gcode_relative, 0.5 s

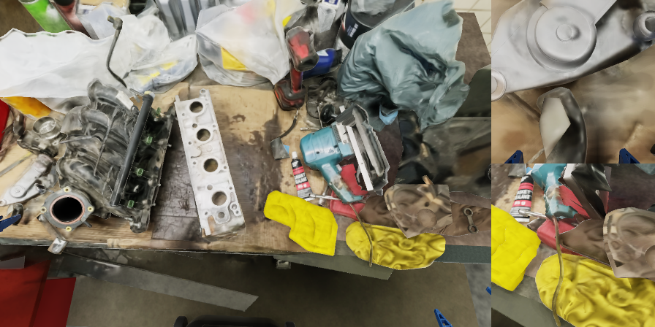R 241 -414 244, 77 30 -57, 37 -93 1, 101. L 374 615 39, 51 -11 -85, 7 -98 17, 53. Camera 291 -34 756, 35 2 -94, 5 -100 0

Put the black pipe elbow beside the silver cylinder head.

T2 G91 G1 X4.5 Y0.1 Z-6.8 A0.0 B0.0 C0.0 S51.9
